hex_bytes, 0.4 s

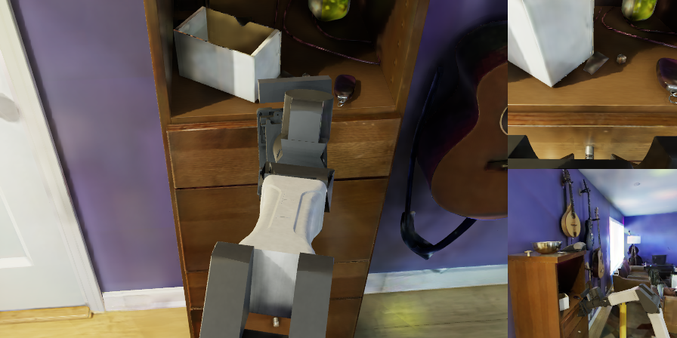R 51 638 667, -5 42 91, 100 -2 7, 42. Camera 806, 0 70 71, 100 0 0

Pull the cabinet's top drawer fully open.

8028258148067F58066E2
